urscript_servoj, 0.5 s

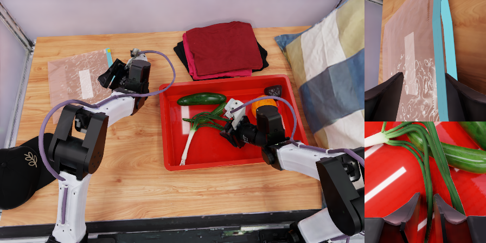R joints 15 97 33 25 -30 -22, 342 -140 22, 53 66 -54, 78 -62 0, 18. L joints -21 135 89 7 -52 24, 546 248 37, 73 57 -39, 8 -63 -77, 52. Camera 11 17 866, 40 -2 -92, -5 -100 0
servoj([0.2591, 1.6850, 0.5742, 0.4422, -0.5257, -0.3783]) # right
rq_move(205) # right
servoj([-0.3674, 2.3639, 1.5517, 0.1292, -0.9091, 0.4234]) # left
rq_move(105) # left

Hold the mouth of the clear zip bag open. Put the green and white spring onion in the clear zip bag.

servoj([0.2590, 1.6845, 0.5740, 0.4415, -0.5250, -0.3792]) # right
rq_move(255) # right
servoj([-0.3670, 2.3592, 1.5466, 0.1209, -0.9041, 0.4244]) # left
rq_move(222) # left
